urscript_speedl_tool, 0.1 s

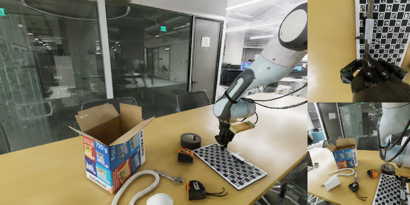R 390 498 744, 2 100 0, -91 1 -41, 16. Camera 526, -1 29 96, 100 2 0

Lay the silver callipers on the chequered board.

speedl(in_tool([-0.001, 0.003, 0.004, 0.00, 0.00, 0.00]), a=5)
rq_move(255)
